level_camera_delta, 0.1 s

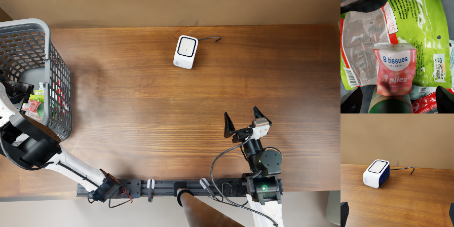R 243 700 222, -19 4 98, 98 3 19, 104. L -548 762 285, -15 98 10, 20 -7 98, 71. Camera 893, 0 95 30, 100 0 0

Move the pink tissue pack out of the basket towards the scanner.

R500500500 L502515497500504501501
